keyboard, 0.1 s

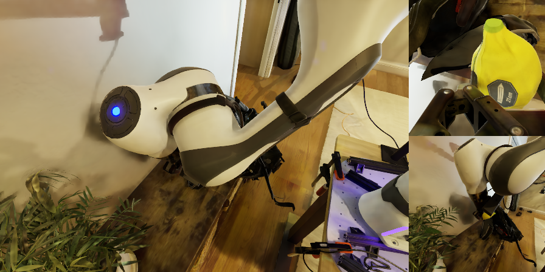R -41 466 343, 19 87 46, -45 49 -75, 68. Camera 782, 0 76 66, 100 0 0

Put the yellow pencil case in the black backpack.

> d4 r2 w3 q2 l3 x39
